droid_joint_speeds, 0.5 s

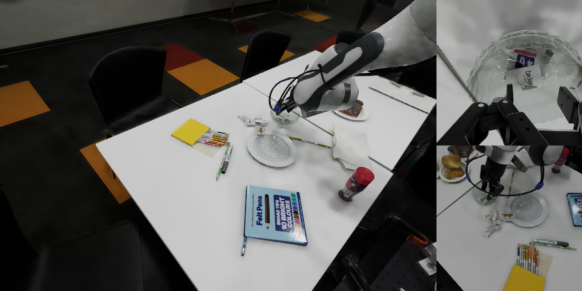R joints -12 45 0 -108 10 178 -12, 700 -169 55, 41 -9 -91, 19 98 -1, 54. Camera 256 525 603, 54 -45 -71, -57 -82 9

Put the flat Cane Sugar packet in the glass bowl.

[0.07, 0.00, -0.03, -0.02, 0.00, 0.01, 0.05, 0.39]
